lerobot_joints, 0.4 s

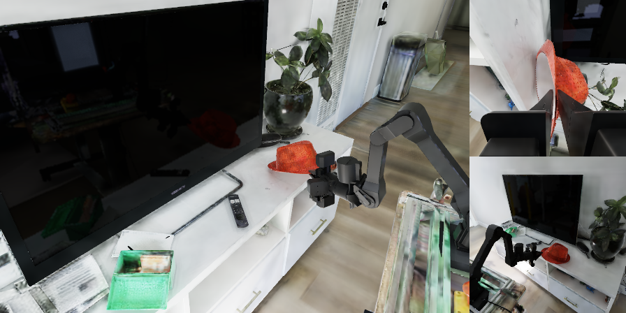R joints -16 140 42 83 24 -85, 423 -200 313, 73 -64 -24, 20 -15 97, 3. Camera 345 737 944, 31 -79 -54, -93 -38 2
{"j1.pos": -16.4, "j2.pos": 140.0, "j3.pos": 41.7, "j4.pos": 82.7, "j5.pos": 24.4, "j6.pos": -84.5, "grip.pos": 4}

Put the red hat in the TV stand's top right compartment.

{"j1.pos": -16.4, "j2.pos": 135.1, "j3.pos": 40.6, "j4.pos": 79.3, "j5.pos": 24.4, "j6.pos": -84.9, "grip.pos": 0}
